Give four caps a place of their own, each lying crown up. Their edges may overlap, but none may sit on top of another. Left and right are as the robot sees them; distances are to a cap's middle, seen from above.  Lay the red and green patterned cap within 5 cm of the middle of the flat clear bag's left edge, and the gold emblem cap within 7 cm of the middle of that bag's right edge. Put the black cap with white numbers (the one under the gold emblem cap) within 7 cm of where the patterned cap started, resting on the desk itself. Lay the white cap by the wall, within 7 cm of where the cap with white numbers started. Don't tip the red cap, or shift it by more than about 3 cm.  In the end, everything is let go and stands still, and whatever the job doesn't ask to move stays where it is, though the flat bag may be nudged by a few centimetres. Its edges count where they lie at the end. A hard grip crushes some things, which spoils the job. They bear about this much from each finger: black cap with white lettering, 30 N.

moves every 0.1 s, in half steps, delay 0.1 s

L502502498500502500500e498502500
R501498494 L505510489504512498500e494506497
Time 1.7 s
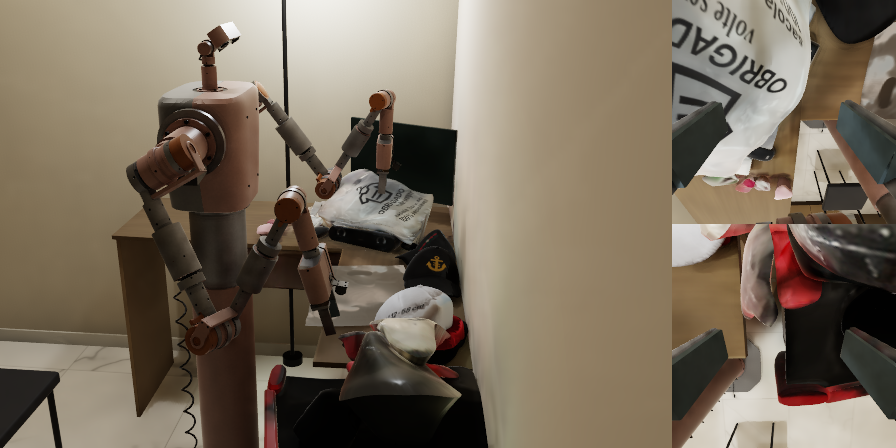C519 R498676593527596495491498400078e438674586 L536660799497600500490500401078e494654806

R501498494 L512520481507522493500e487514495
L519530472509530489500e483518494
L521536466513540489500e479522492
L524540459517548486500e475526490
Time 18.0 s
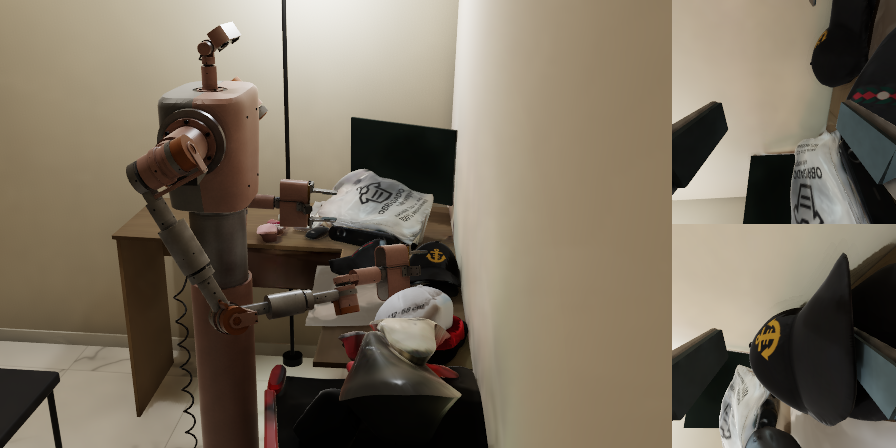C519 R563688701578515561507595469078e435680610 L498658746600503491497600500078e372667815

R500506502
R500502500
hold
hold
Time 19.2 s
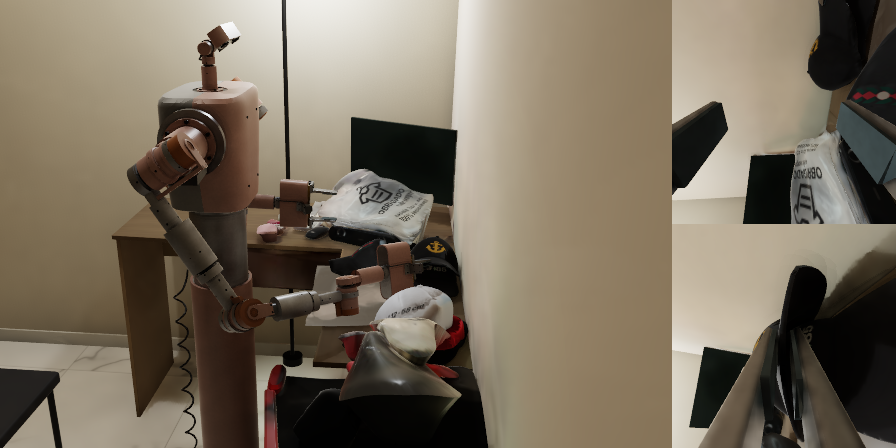C519 R565685702578510562510595472007e443677604 L498658746600503491497600500078e372667815

R501488508500500498495
R503488508500500498495
R503486508
R501486508502500498496
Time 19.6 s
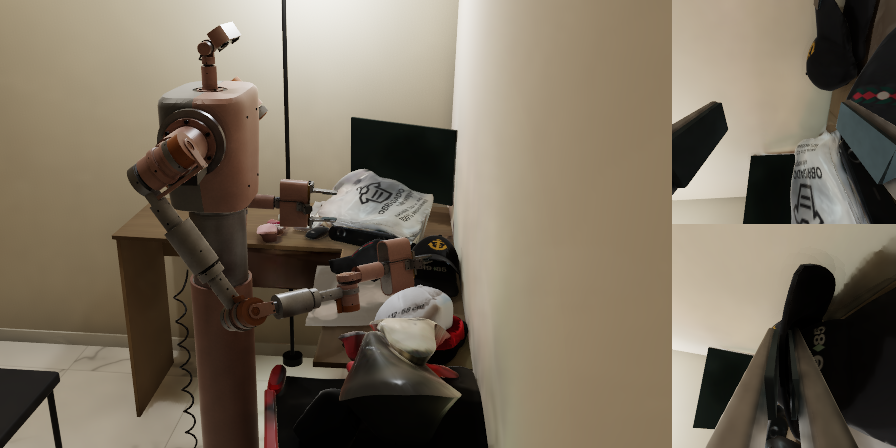C519 R565682704578508562511596473005e443677605 L498658746600503491497600500078e372667815

R501488508
R503486506
R502464504504500496496
R500442502505500491496e506498495
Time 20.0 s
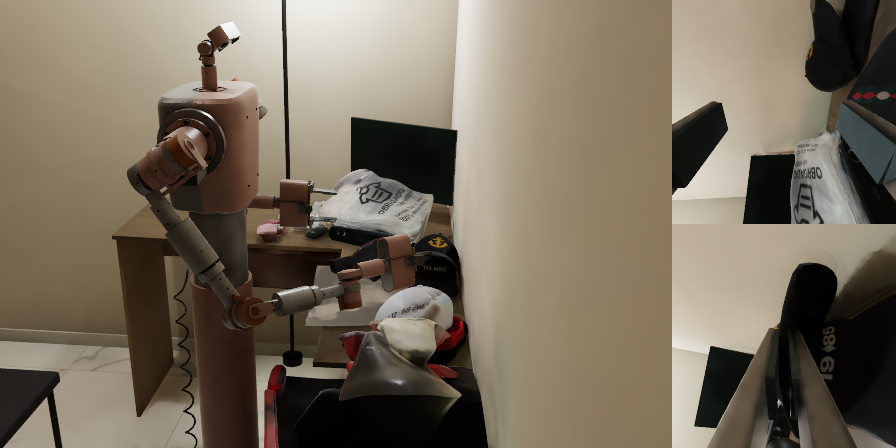C519 R565680706578507562513595473005e443677608 L498658746600503491497600500078e372667815

R496426498505500493496e471510537
R495420490504500496496
R496418482504502496496
R492422483504502496496
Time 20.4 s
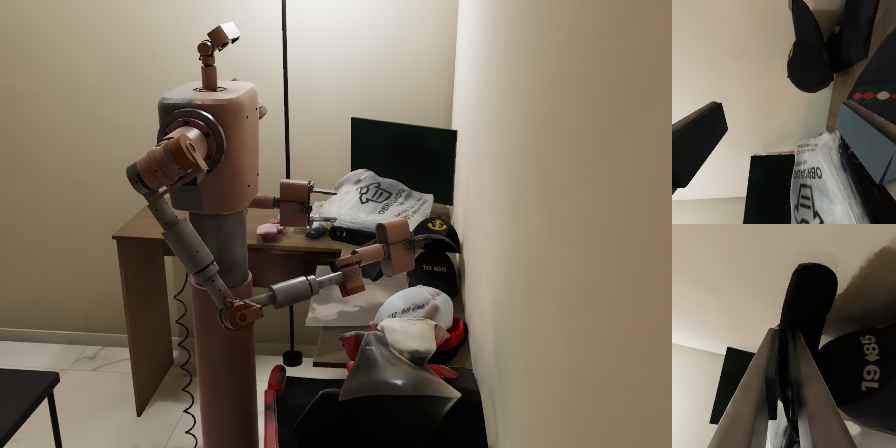C519 R564666705578503563517595475005e437679615 L498658746600503491497600500078e372667815

R479414472505510493496
R464406459505520491496e428510569
R475440472506514495496
R493478491
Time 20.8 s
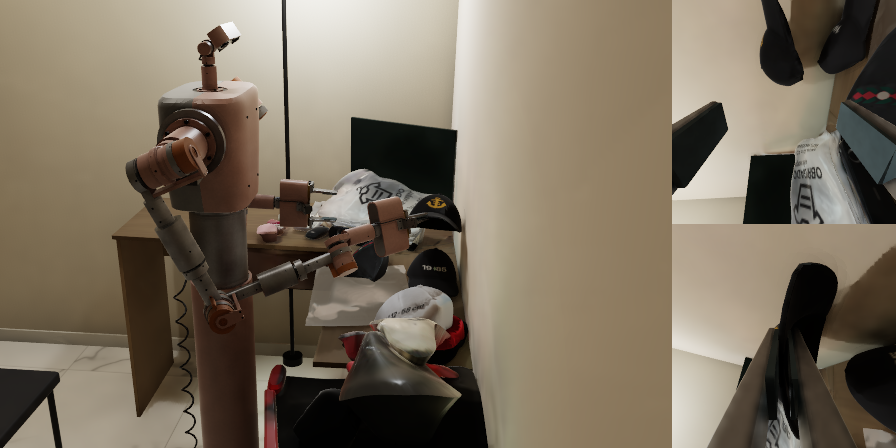C519 R560648700582497557519596478005e429680625 L498658746600503491497600500078e372667815

hold
hold
hold
hold
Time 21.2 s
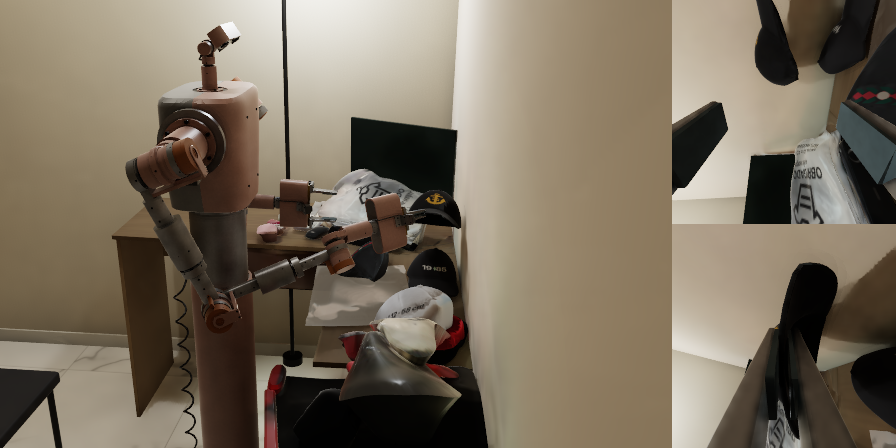C519 R559647700583496556519596478005e427680627 L498658746600503491497600500078e372667815

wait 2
R498502498e496502498
R491506495500504498496e485504495
R485512487502508496496e471508493
R474520482503510494496e457510488
R466528477503514494496e446510485
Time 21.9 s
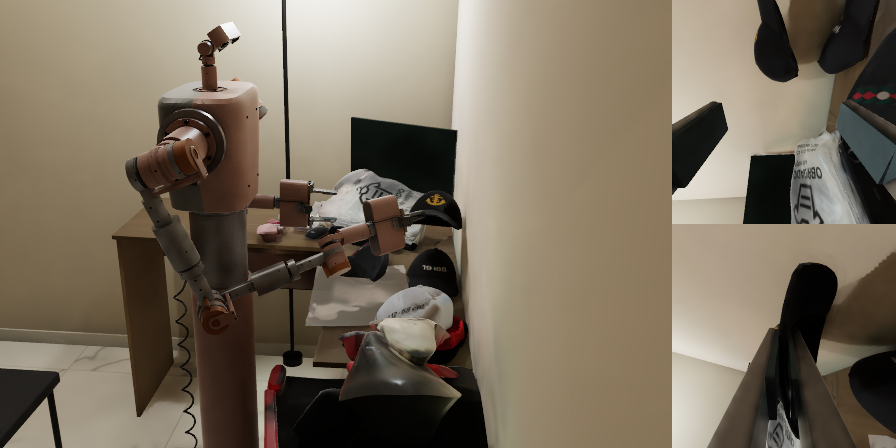C519 R558648697585493552521595478005e423681626 L498658746600503491497600500078e372667815

R457532470503516494496e436510482
R446536463503518494496e426510479
R435542456508522495496e415506476
R427544451506524495496e411502476
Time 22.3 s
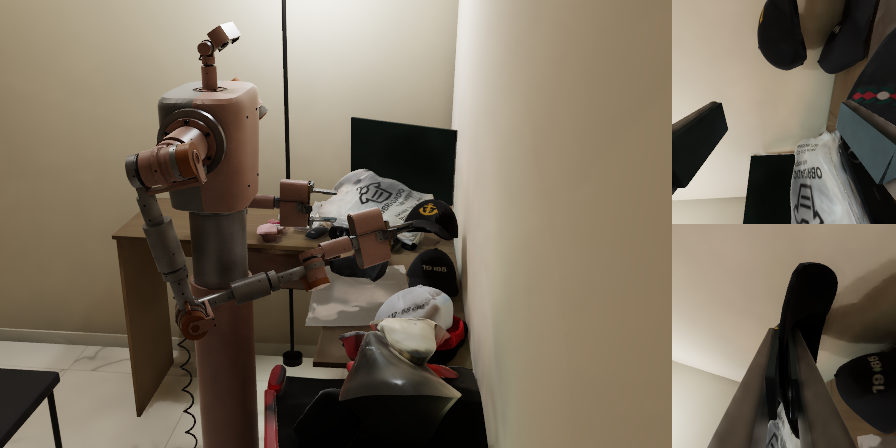C519 R549654690591487540523595478005e410683622 L498658746600503491497600500078e372667815

R419550448506526497496e407498473
R412552444502528500496e407492473
R404552441502528504496e405486473
R402550437503528506496e407482473
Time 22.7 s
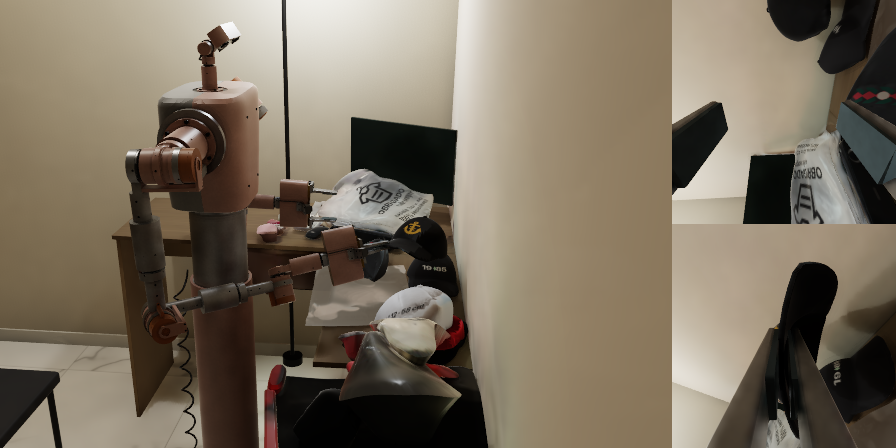C519 R532663677597484520520595476005e391682617 L498658746600503491497600500078e372667815

R397550436501528508496e409478473
R400546437501526508496e415474474
R400542441501526510496e423472477
R408538447499524510496e434472478
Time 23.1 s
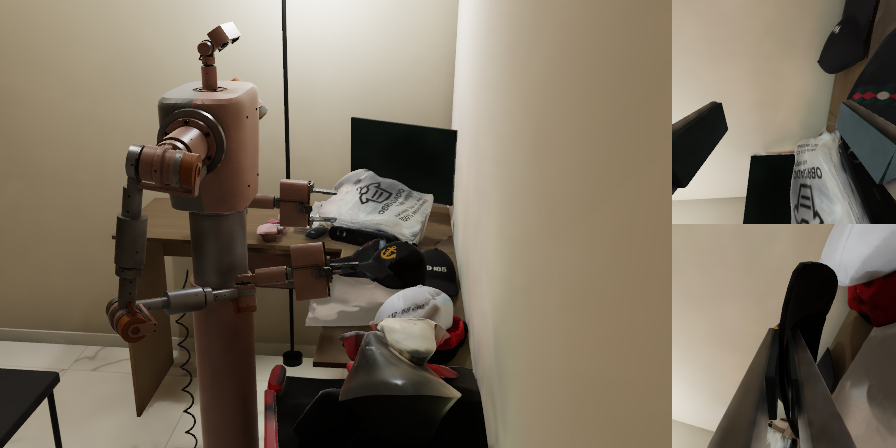C519 R512673663599489499510596473005e374678612 L498658746600503491497600500078e372667815

R417534454499520510496e442474481
R432526462497516508496e454476484
R449518473499510506496e467482487
R470510485500506504496e479488492
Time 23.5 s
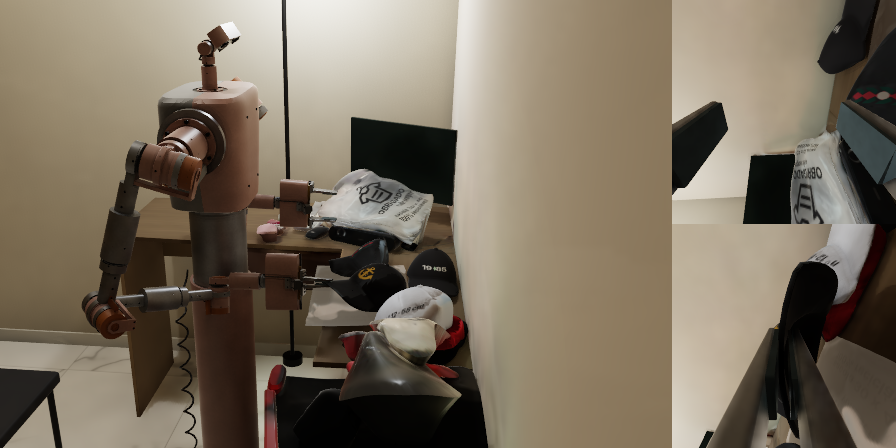C519 R496679653599496485500596471005e363673609 L498658746600503491497600500078e372667815

R487504495e492496497
hold
hold
hold
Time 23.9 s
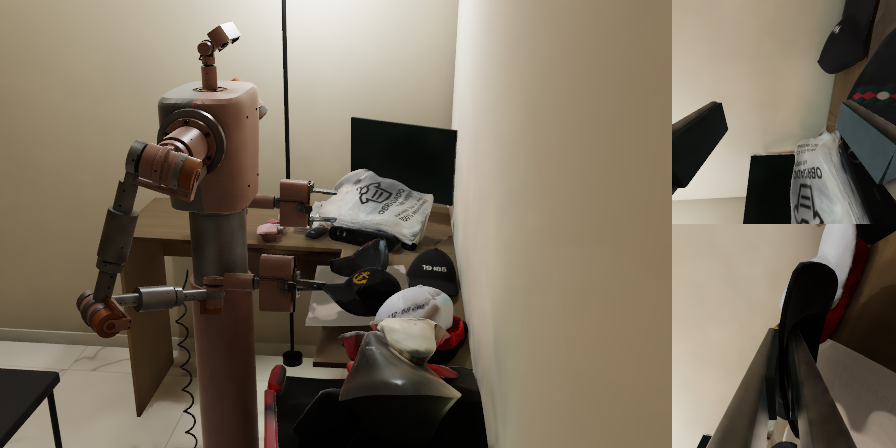C519 R493680652598497483498596472005e361672608 L498658746600503491497600500078e372667815

hold
R500510500
R500520500
R500524500
R500524500
R500522502501500508540
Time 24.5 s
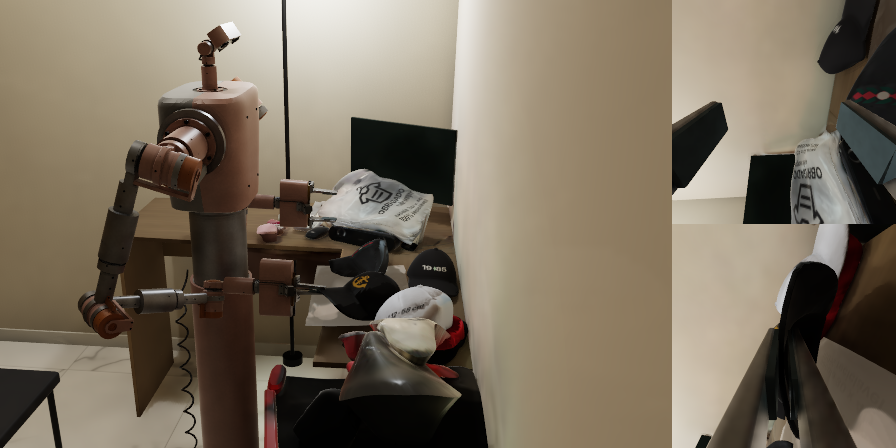C519 R493683652598497483498596472005e362672608 L498658746600503491497600500078e372667815

R502522502501500514540
R502520502504500516540
R502520500504500516535
R500520500504500516521
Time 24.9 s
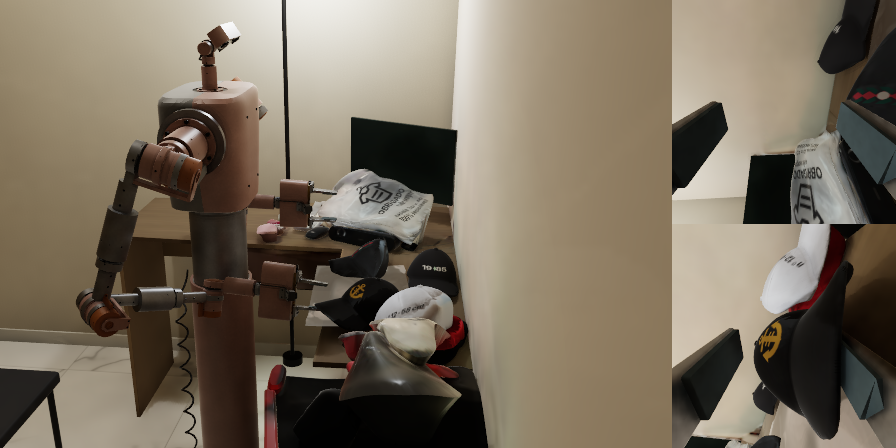C519 R494688652598506483489595472065e360671610 L498658746600503491497600500078e372667815

R500522500504500518500
R500522502504500518500
R502520500504500516500
R502520500504500516500
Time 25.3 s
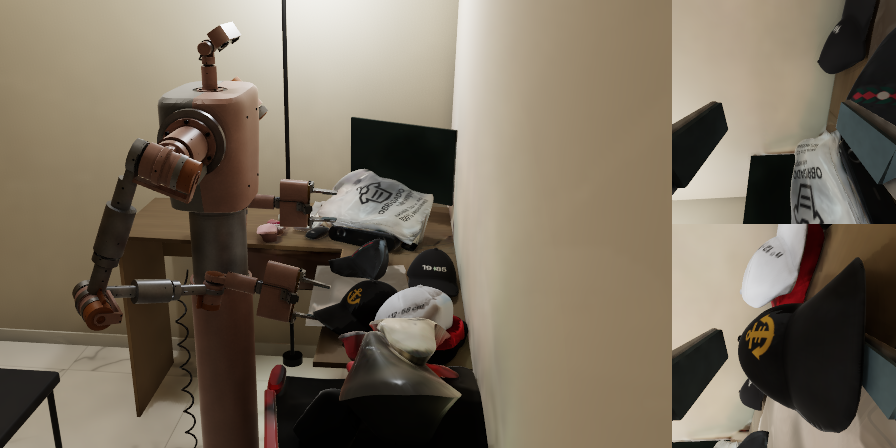C519 R494693652597518484478594473078e356669615 L498658746600503491497600500078e372667815

R500522500504502516500
R498520502506502516500
R498518502506500518500
R490510501503500510500
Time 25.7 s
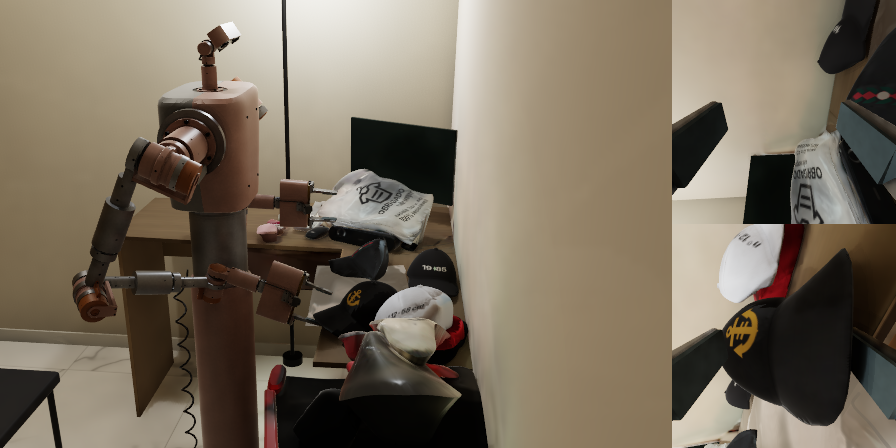C519 R494697653594530484467591475078e353666622 L498658746600503491497600500078e372667815

R482506502e496500484
R480502506e498504476
R476502504
R476502504500500502500
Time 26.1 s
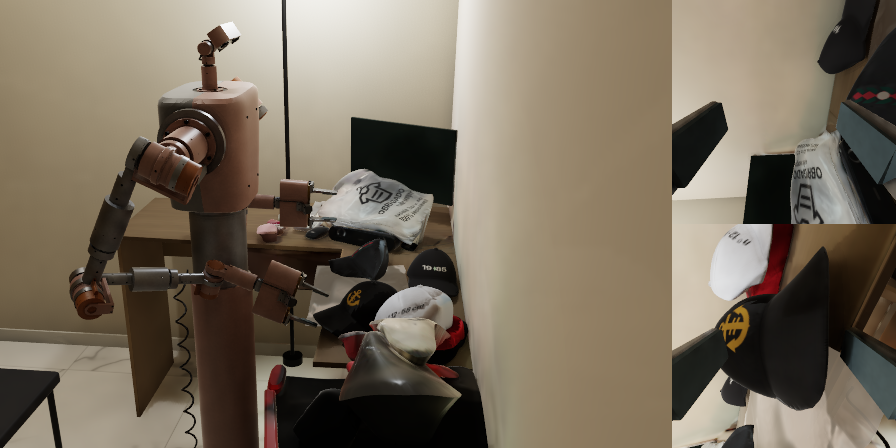C519 R491698653593533484464590477078e351665623 L498658746600503491497600500078e372667815

R476502506
R476500506
R476500504e492496481
R478498504e492496483
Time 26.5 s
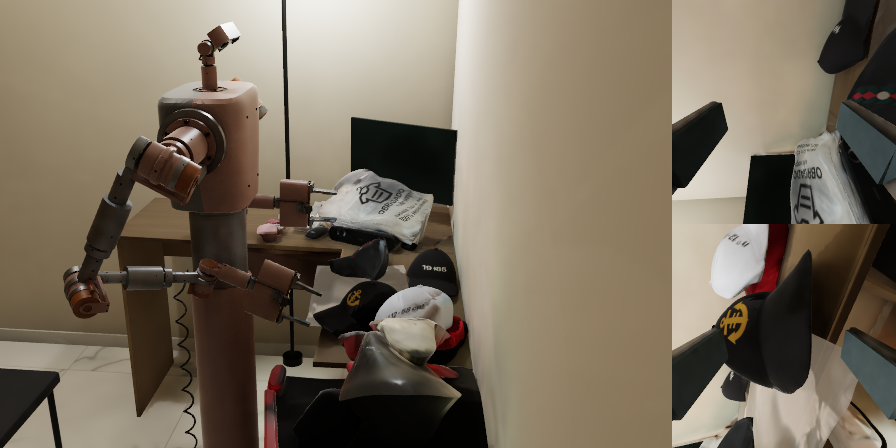C519 R486698654593534484463590477078e348663621 L498658746600503491497600500078e372667815

R478496504500500502500
R474468497503500494500
R471440491506502483500
R479422474508500483500
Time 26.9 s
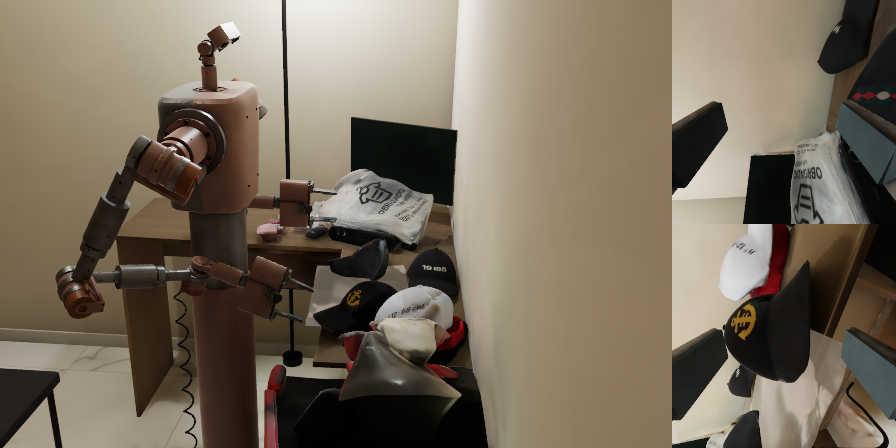C519 R481693654594531484466592479078e346661616 L498658746600503491497600500078e372667815

R488412461511496485500
R493406452512496483500
R495410452512496483500
R497448472507498491500
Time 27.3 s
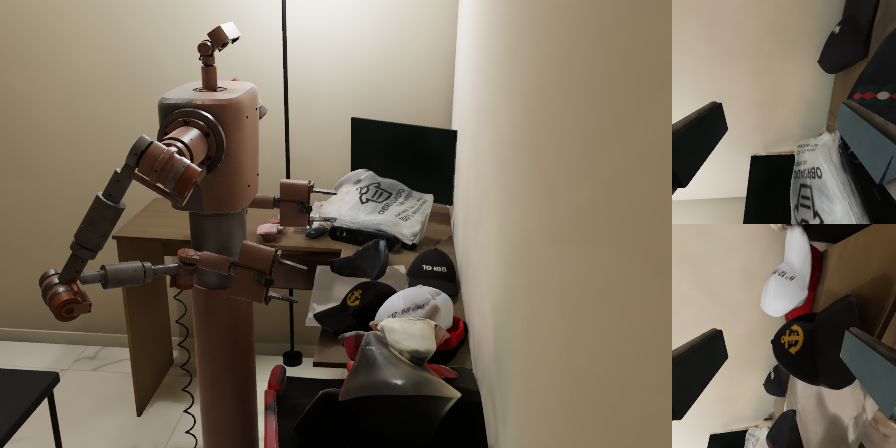C519 R479675646597520488479597487078e342658604 L498658746600503491497600500078e372667815

R499484492
hold
hold
hold
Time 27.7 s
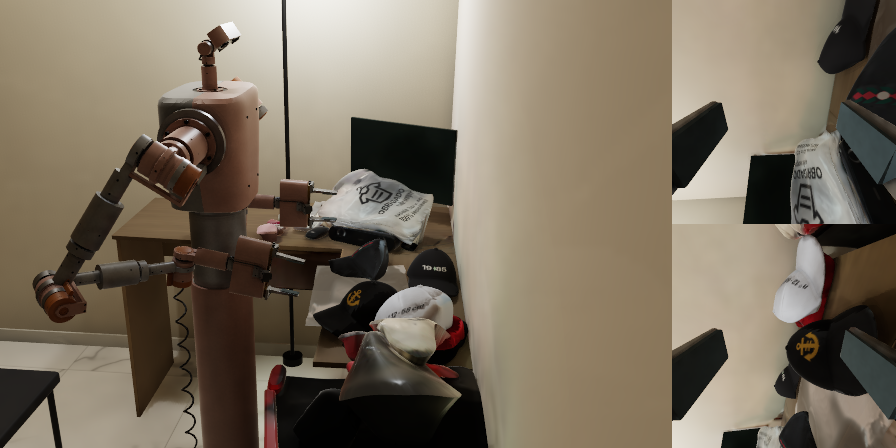C519 R478670643598517488481598488078e341657600 L498658746600503491497600500078e372667814

L504502498e504502500
L513510491500502502500e516510496
L526518481498504504500e532522495
L538526472498506504500e549532491
L551534463498506504500e567538487
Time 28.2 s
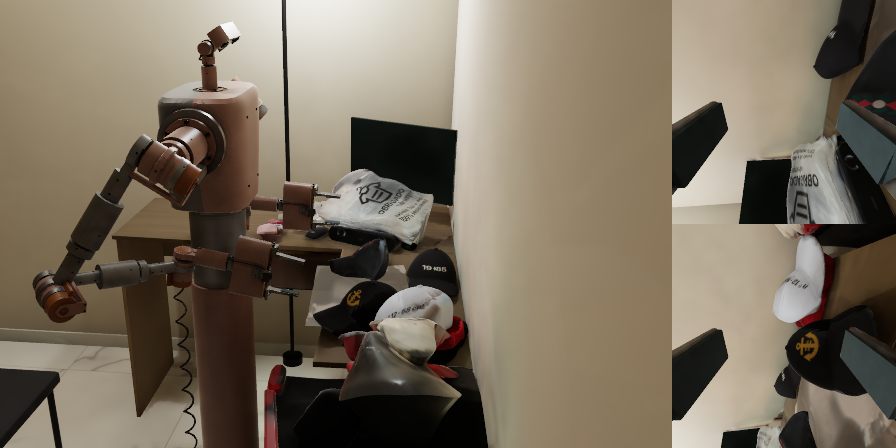C519 R478670643598518488481598488078e341657600 L501660744599505489495600500078e375669814

L564540456497506506500e583544484
L576540451499508508500e597544481
L585542446499510508500e609542481
L595540441499510508500e620536478
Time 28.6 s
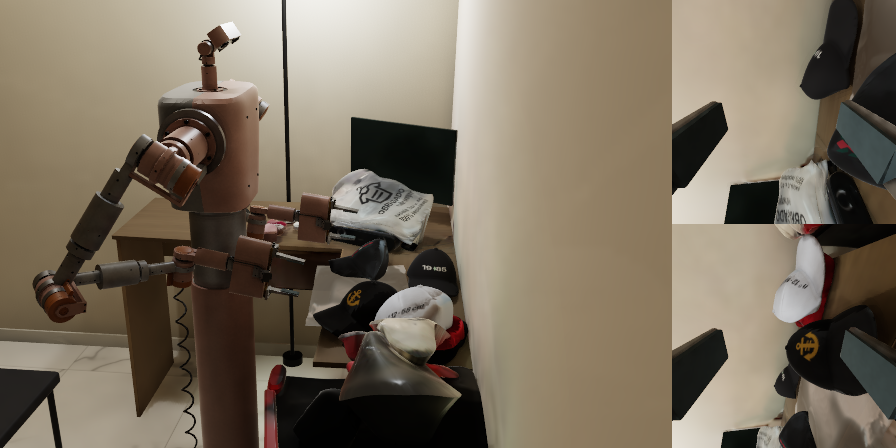C519 R478670643598518488481598488078e341657600 L516670733598510483489599499078e395678810

L603536440503510510500e630530475
L609530441503512510500e636520477
L611524443503512510500e640510476
L611516447505510510500e638500475
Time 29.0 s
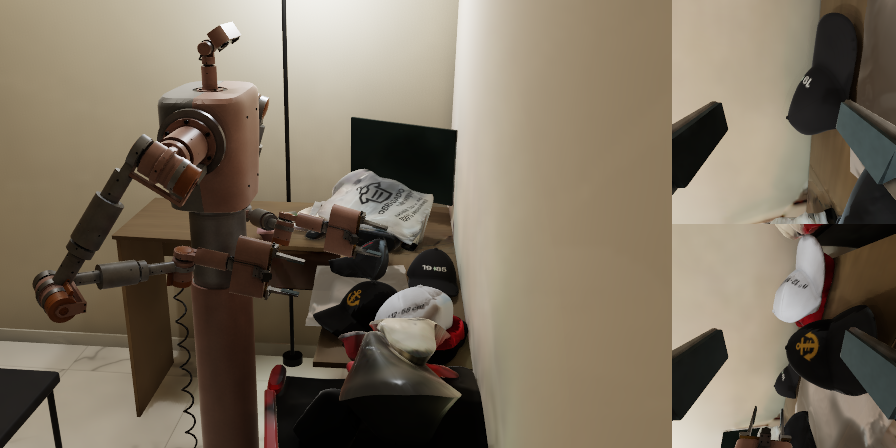C519 R478671643598518488481598488078e341657600 L536678721595519475481598502078e421684806

L610506449505508510500e636488473
L606498456505508512500e630480475
L599490460505508510500e620472476
L589486465505506510500e609468479
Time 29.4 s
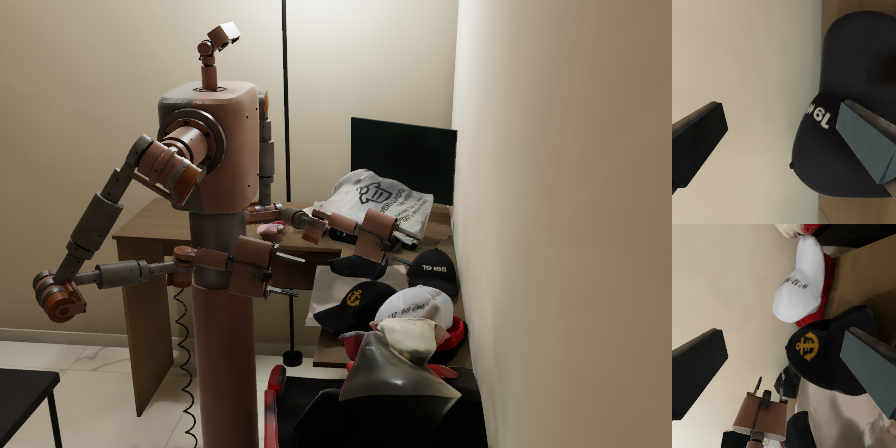C519 R478671643598518488481598488078e341657600 L558680711591528470473596507078e448681801

L582480472505506508500e599464480
L570478475505504506500e583466484
L557480482502502504500e565468486
L539484488502502504500e545476492
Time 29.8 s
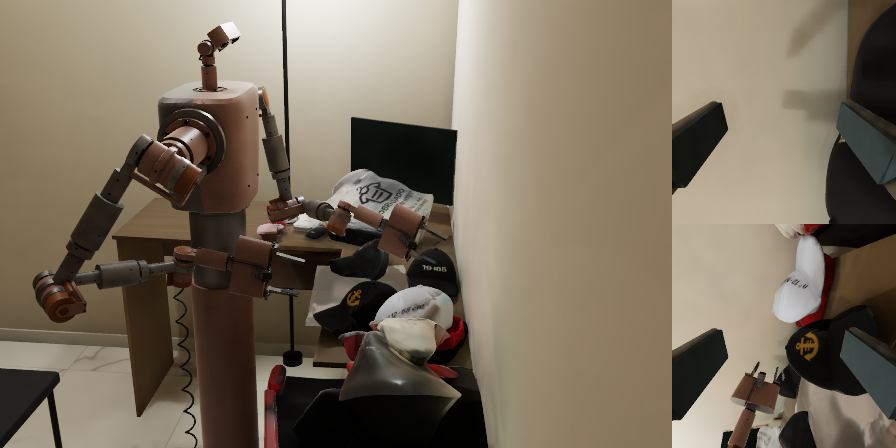C519 R478671643598518488481598488078e341657600 L573678707589533468469594511078e465675798

L524488494e528486495
L508496497e510494497
hold
hold
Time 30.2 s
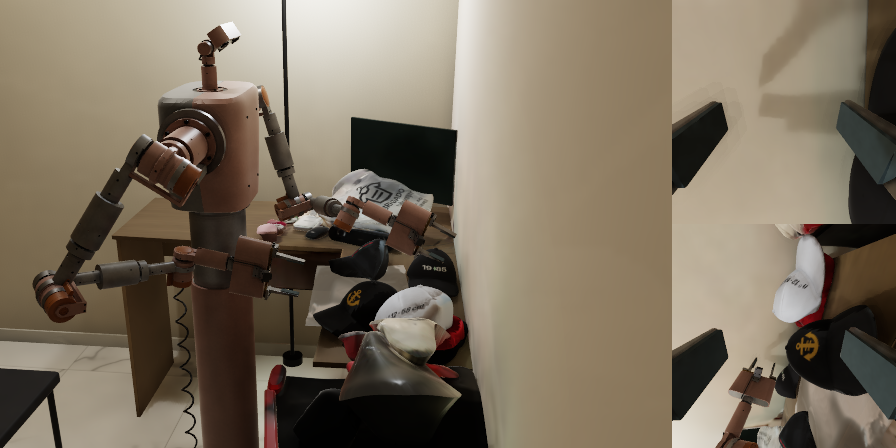C519 R478671643598518488481598488078e341657600 L579675705588535468467594512078e472672796

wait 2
L498506502
L498514504
L496520504
L496520504
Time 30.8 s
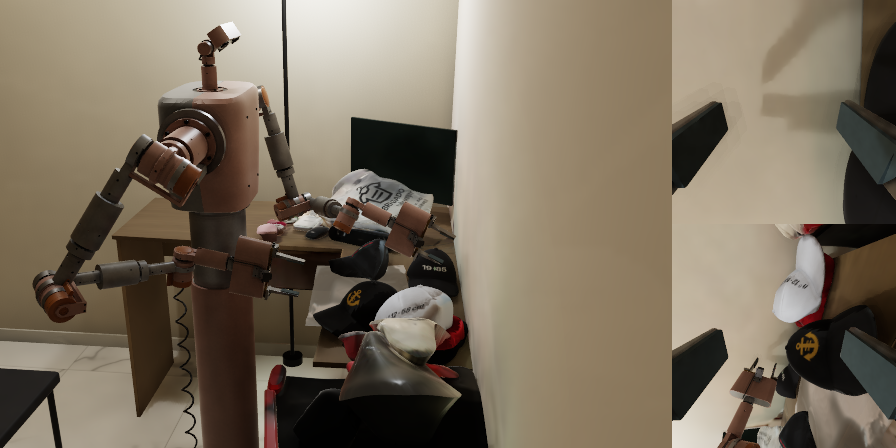C519 R478671643598518488481598488078e341657600 L578677705588535468467594512078e471672797

L497518506
L497518506
L497518506
L497518506
